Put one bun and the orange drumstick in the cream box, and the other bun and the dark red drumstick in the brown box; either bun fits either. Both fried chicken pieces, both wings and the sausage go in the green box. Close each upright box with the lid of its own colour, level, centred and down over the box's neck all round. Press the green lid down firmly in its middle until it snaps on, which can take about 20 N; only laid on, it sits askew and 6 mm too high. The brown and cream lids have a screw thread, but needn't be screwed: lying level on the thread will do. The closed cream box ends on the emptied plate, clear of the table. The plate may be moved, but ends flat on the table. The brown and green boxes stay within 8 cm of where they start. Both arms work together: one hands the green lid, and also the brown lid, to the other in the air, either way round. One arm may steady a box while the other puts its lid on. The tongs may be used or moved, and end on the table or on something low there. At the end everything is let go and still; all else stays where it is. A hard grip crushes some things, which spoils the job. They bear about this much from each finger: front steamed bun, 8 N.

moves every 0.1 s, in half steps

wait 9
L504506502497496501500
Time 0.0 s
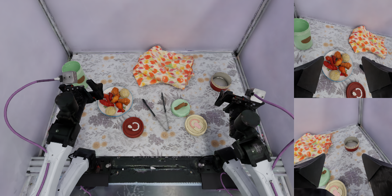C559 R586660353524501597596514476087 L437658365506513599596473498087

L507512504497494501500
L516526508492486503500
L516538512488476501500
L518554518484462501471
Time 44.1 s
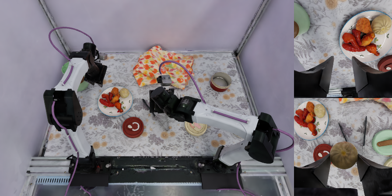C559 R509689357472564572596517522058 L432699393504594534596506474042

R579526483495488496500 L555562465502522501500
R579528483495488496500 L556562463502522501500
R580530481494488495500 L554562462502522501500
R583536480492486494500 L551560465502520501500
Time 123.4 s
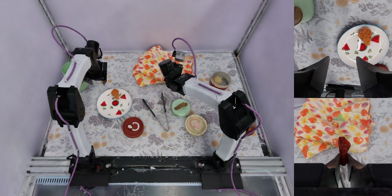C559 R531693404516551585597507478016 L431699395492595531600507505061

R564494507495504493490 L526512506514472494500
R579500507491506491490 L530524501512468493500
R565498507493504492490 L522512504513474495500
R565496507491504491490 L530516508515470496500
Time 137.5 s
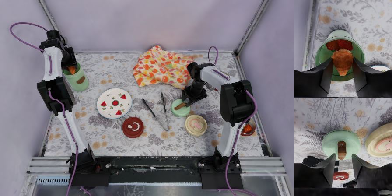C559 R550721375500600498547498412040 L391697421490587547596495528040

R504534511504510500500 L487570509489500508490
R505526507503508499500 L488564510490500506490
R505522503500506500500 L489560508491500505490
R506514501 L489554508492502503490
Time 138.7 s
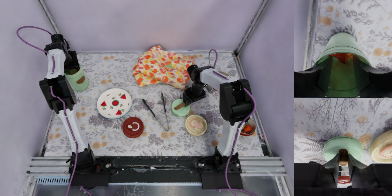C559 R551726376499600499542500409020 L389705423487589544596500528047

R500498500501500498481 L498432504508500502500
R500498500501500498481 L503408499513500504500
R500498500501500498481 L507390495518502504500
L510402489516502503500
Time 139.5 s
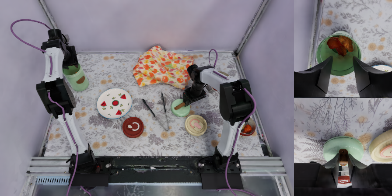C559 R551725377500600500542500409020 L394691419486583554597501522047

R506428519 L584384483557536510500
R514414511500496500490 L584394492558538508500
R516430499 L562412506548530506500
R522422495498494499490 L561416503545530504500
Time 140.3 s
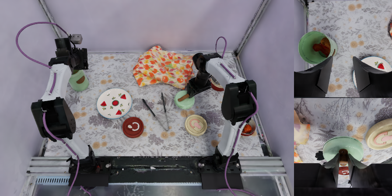C559 R554709381500600499541499409020 L414678412501562578600504495047

R504406493502488501490 L581418479538532501500
R495432488502488501490 L586422475534534499500
R485462481500488500490 L590426470532534498500
R477482478498488499490 L592428467531534495500
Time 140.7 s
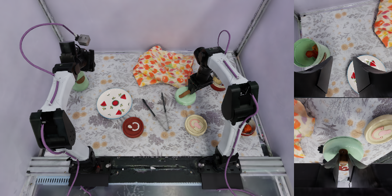C559 R554702381500600500543500410020 L426673408513554583598506481047

R471498482500488500490 L594432463529534494493
R466512483502488501490 L594434461528534493493
R469524485502490501490 L591438464525532494495
R478520491504494502490 L592446462521532493500
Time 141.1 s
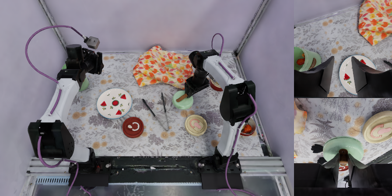C559 R550706377501600496547496412020 L440668403526546585594506467040

R482510500507496504490 L591452460520530492500
R484506506507496504490 L593456456517530493500
R487498505507496504490 L568458466515522492500
R488492503507496504490 L568460466515522492500
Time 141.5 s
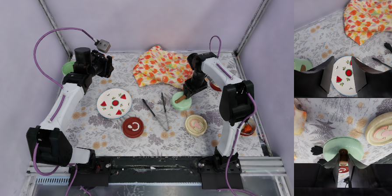C559 R549709378501600498547498412020 L453666398538543582589507455040

R490490502505496503490 L570468465513524491500
R491488500505496503490 L583474458512526490500
R491486500505496503490 L569470464510522489500
R492486498504496502490 L569472464510520489500
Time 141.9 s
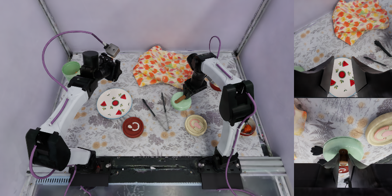C559 R549709378500600498547498412020 L463667393547542578584507446040

R492486498 L569476464508520488500
R495486497 L581486457506522487500
R497486501 L589494454503524488500
R499488502 L585498457503520488500
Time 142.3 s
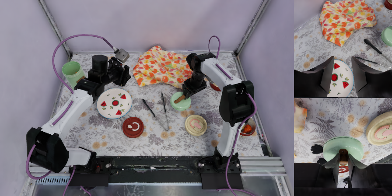C559 R548708378500600499548499412020 L475670387556542571577506436040

R499492502 L578500463503518488500
L574506467503516488500
L572514471501516489500
L571520472500514491500
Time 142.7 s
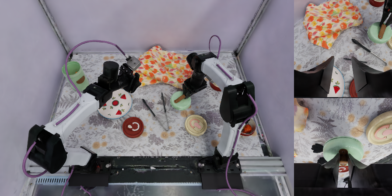C559 R548707378500600500548500412020 L488675381565542564569505427040

L571528477497514492500
L573536478497512492500
L573536478497512492500
L554520486497508492500
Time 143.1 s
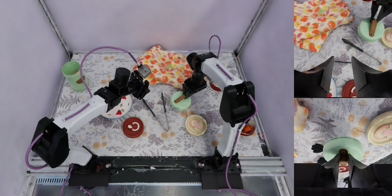C559 R548707378500600500548500412020 L498684376569545557562503422040

L553514488497508492500
L559512489499508493500
L568518484497510492500
L579522479496512494500
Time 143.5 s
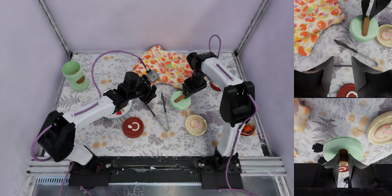C559 R548707378500600500548501412020 L507690373572547551557502418040

L581516479496510494500
L581506484497508492500
L565490494500504491500
L562472501502502487500
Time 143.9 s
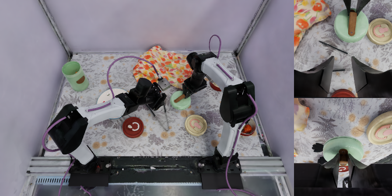C559 R548707378500600500548501413020 L516698368573552544551500414040

L556462503502502487500
L554462504502502487500
L548466501501502489500
L540470500501500489500
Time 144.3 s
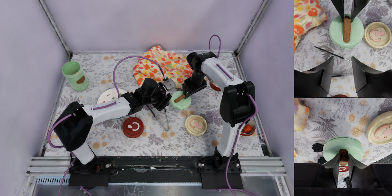C559 R548707378500600500548500413020 L523698367575552542549500413040

L537470502501500489500
L529468505501500489500
L530466506501500489500
L530464506501500489500
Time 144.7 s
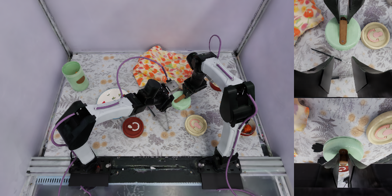C559 R548707378500600500548500413020 L525699366575552541548500412040

L534464503501500489500
L530466503500500491500
L523468502500498491500
L516470503498498490500
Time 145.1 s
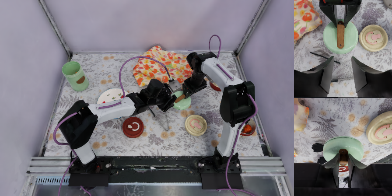C559 R548707378500600500548500413020 L528698366576551540547501412040

L513472504498498490500
L511472505498498490500
L511472505500498491500
L511474505499498493500
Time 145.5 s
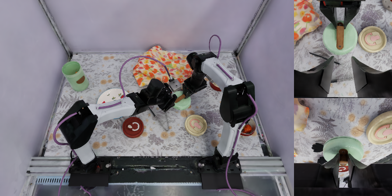C559 R548707378500600500548500413020 L529697366576550541547499412040

L508478506501498494500
L504486502
L500498500
hold
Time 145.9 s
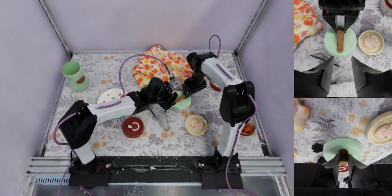C559 R548707378500600500548500413020 L530695367577549541548498412040

hold
L503504504
L507508508
L518518518
L531526528501500498500
L537530534
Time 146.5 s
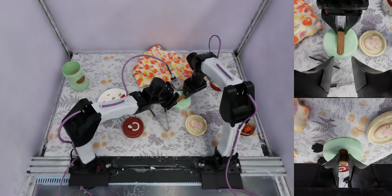C559 R548707378500600500548500413020 L532698368577550541548498412040

L535524533
L531514528503498495500
L524502525503498495500
L521500521503498495500
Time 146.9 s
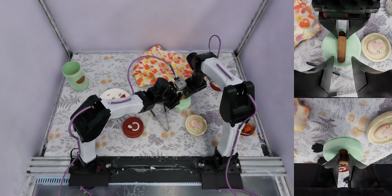C559 R548707378500600500548500413020 L536702371577550541548498412040

L520500519
L518504518
L517508515
L514506513
